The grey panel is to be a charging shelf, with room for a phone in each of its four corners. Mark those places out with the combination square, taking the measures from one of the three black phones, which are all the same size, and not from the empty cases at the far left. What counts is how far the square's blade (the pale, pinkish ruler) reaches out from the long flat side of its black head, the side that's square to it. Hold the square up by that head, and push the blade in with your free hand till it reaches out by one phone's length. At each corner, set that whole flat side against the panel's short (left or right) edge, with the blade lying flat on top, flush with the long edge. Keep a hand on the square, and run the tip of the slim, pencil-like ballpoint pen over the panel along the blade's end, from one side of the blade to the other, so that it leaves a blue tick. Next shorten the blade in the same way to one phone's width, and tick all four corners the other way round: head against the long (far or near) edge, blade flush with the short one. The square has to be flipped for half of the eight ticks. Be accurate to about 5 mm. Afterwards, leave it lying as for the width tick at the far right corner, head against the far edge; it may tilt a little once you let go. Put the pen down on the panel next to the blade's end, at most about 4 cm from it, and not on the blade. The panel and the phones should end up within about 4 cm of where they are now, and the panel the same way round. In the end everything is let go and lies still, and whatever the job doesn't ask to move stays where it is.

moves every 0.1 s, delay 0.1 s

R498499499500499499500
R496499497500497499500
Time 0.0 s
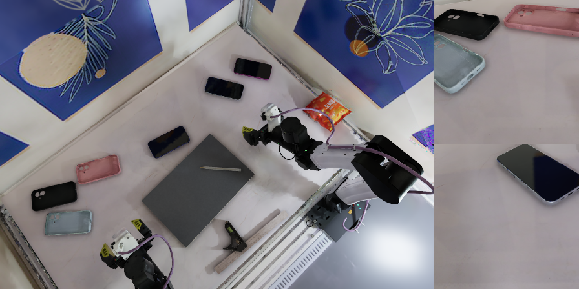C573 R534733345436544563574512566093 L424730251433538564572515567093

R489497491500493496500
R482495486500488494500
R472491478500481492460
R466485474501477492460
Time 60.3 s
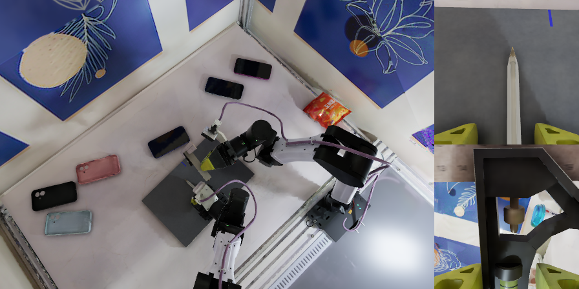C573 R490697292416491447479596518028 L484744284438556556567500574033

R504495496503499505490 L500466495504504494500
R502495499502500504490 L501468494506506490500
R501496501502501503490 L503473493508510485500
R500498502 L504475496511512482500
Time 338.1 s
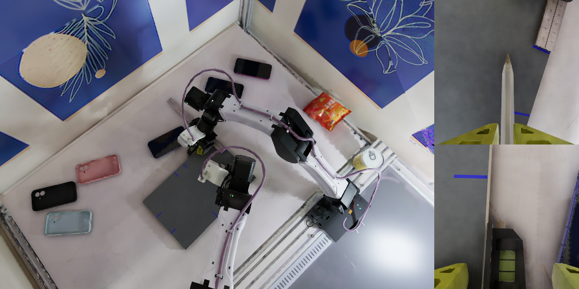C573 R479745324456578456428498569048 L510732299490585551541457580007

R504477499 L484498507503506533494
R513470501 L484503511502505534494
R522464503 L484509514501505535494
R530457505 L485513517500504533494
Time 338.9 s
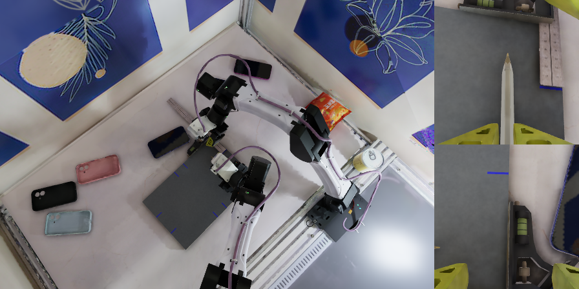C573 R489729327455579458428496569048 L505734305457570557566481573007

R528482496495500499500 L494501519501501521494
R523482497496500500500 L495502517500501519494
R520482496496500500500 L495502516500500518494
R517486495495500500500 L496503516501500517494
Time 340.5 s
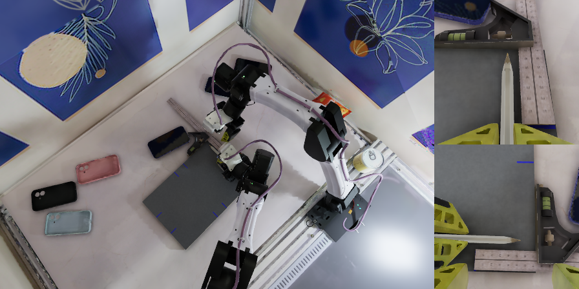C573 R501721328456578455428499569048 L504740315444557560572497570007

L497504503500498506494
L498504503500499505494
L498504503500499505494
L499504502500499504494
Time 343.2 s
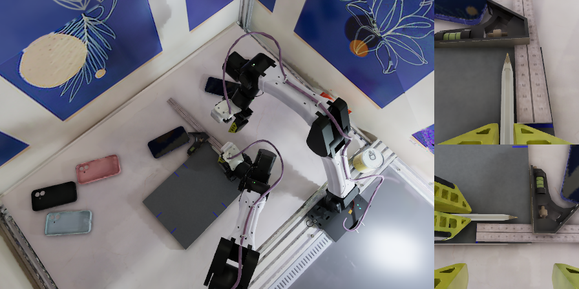C573 R507718335454577456429499571048 L505742316441554560572500570007

R519496512 L495501499
R518497511 L494502499501498501494
R516498508 L494502499
R514498507 L494503499
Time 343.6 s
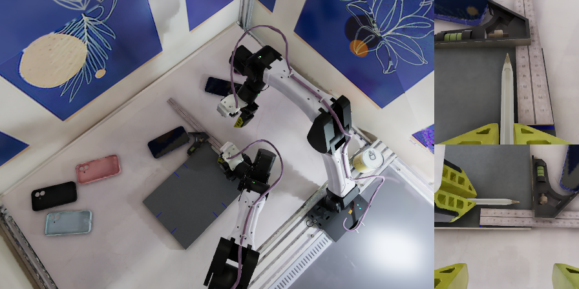C573 R512716338455577456429498570048 L505742316441554560572500570007

R513499507 L493503499
R512499507 L493503499
R512500507 L493505499
R511500506 L494506499
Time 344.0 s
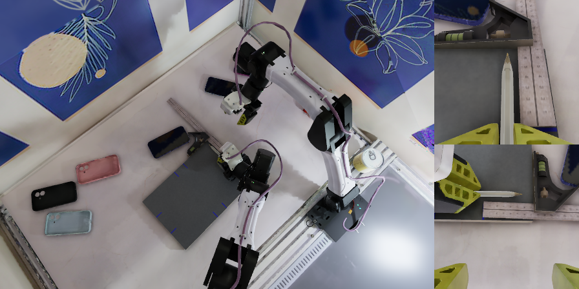C573 R514715340455577455428498570048 L504742316441554560571500570007

R509501505 L495506499
R508501503 L495507500
R506502503 L495506500
R506502503 L495506500
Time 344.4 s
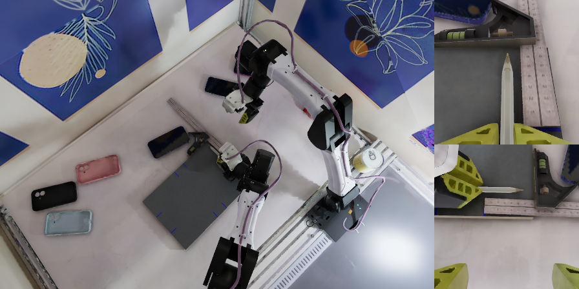C573 R515714341455577455428498569048 L504742316441554560571500570007

R506502503 L496506499
R506502503 L496506499
R505502503 L496506500
R503502502 L496506500
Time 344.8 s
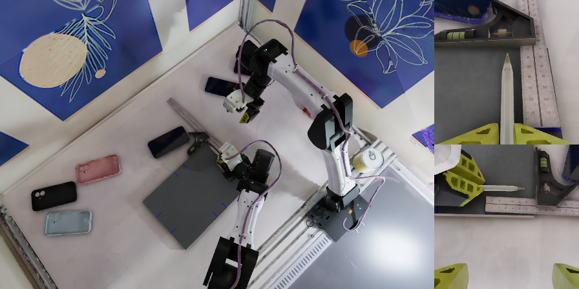C573 R516715341455577455428499569048 L504742316441554560571500570007

R502501501 L496505500
L497504499
L498501500
hold
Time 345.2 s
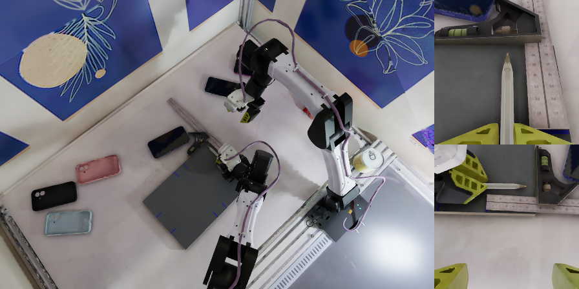C573 R516715341455577454427499569048 L503744315440553560570500571007

hold
hold
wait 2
L500500500
L500501500500500500515
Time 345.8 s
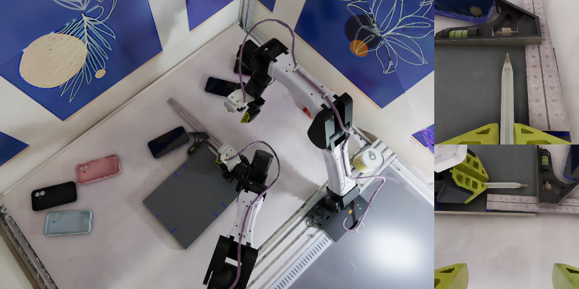C573 R517715341456577454427499569048 L502744315440553560570500571007

L500501500500500500515
L500501500500500500512
hold
L501499500
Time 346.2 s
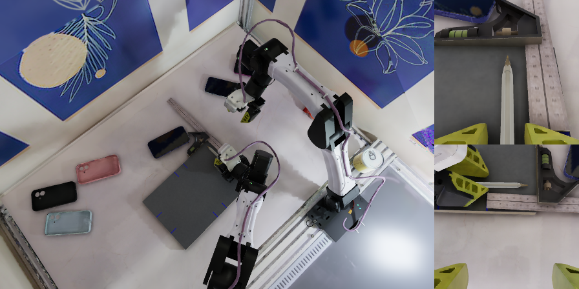C573 R517715341456577454427499569048 L502744315440553560570500571021

L501497499
L501490499
L502484498
L500475496
L499467494
L493455488
L488443484
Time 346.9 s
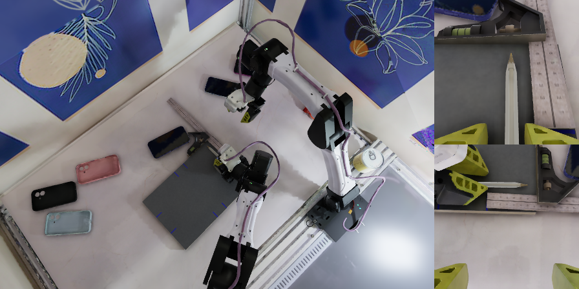C573 R517715341456577455427499569048 L502744314439554559570502571021

L483434480
L481433480
L483444481
L486455482
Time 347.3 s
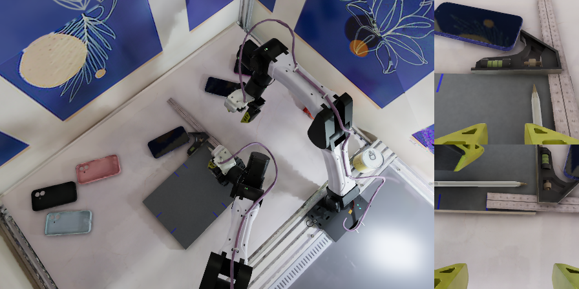C573 R517715341456577455427499569048 L497730310438552559569500572021

L492468486
L496475488498502499500
L499479492499502499500
L501481493499502498500
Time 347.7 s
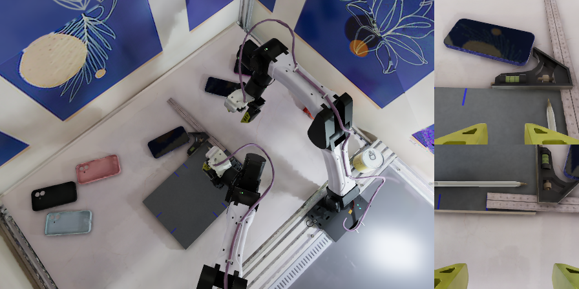C573 R517715341456577455427499569048 L493724307438552559569501573021

L501480494500502498500
L501480494501502498500
L502479495501502497500
L502479495501502497500
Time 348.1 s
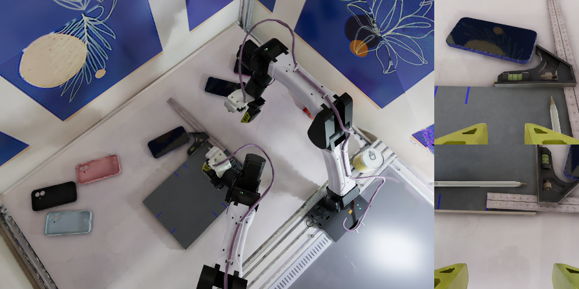C573 R517715341456577455427499569048 L493725306437552558569502572021

L502480498502502497500
L502487499
L502496500
L501504500
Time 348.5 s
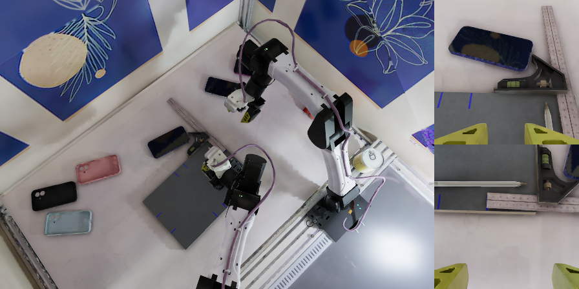C573 R517715341456577455427499569048 L493718305439552560570499572021

L501505500
L500504500
L500503500
L500503500
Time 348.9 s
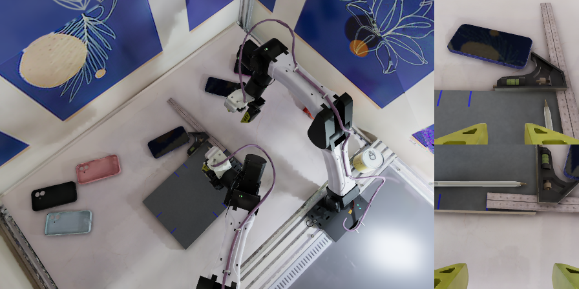C573 R517715341456577455427499569048 L493719305440553560570499571021

L500503500
L500502500
L500503500
L500503500
L500502500
L500502501
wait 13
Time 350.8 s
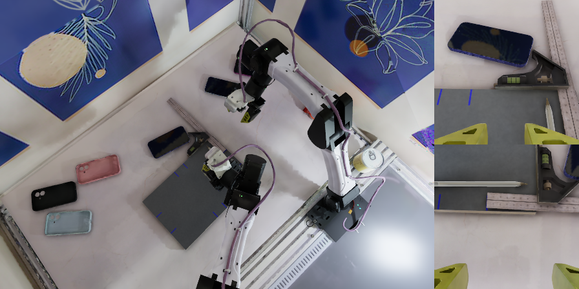C573 R517715341456577455427499569048 L493720305440553560570500571021

done
